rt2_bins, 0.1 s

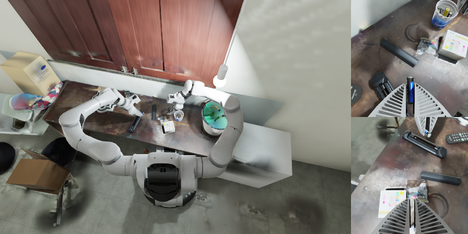R 527 12 160, -8 46 -89, 98 22 3, 7. L 520 230 138, 15 -35 -93, -81 -57 8, 12. Camera -200 -41 1403, 49 0 -87, 2 -100 1

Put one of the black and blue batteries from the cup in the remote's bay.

0 134 115 122 108 124 132 241 135 136 126 135 131 145 241
